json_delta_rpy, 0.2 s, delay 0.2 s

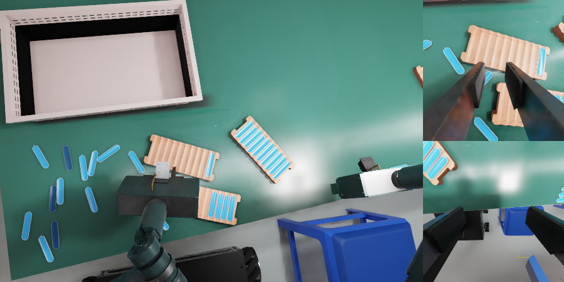R 421 -426 116, -2 -2 -100, -1 -100 2, 80. L 515 -13 61, 46 -18 -87, -20 -98 10, 25. Camera 444 3 797, 17 -17 -97, -15 -98 15

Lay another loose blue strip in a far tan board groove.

{"left": {"position": {"x": -7.3, "y": 52.8, "z": -1.7}, "rotation": {"roll": 2.0, "pitch": 1.2, "yaw": 7.3}, "grip": 0.29}}
